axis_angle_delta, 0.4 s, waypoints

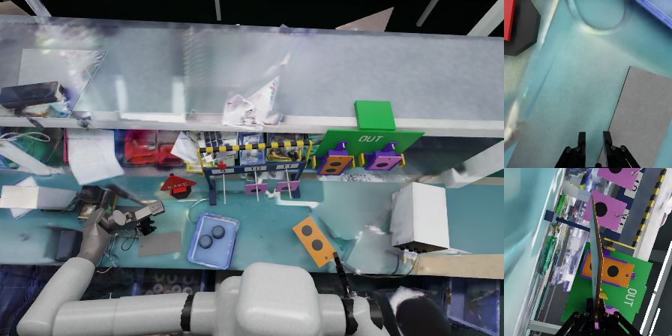R 182 -288 139, 96 28 5, -13 31 94, 4. L 292 470 64, 13 -24 -96, -89 -46 0, 21. Camera 77 54 1222, 39 -1 -92, 2 -100 2

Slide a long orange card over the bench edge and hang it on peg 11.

right position: 3.9 7.5 2.5; rotation: -0.19 -0.23 0.95 28.3; gripper: 0.0
left position: 0.0 0.0 0.0; rotation: -0.57 0.78 0.26 0.1; gripper: 2.2
